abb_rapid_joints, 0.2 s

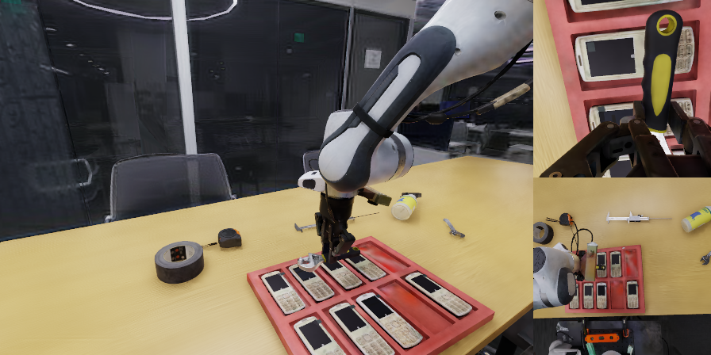R joints 17 11 -8 -138 4 151 -77, 497 84 91, 2 1 -100, -99 12 -2, 25. Camera 67 458 473, 86 -40 -31, -42 -91 0
MoveAbsJ [16.9,10.6,-7.5,-138.2,3.6,150.9,-77.2], vmax, fine, tool0;
g_MoveTo 24.8;

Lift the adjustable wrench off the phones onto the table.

MoveAbsJ [13.3,25.5,-7.4,-115.8,5.4,141.7,-81.6], vmax, fine, tool0;
g_MoveTo 10.4;
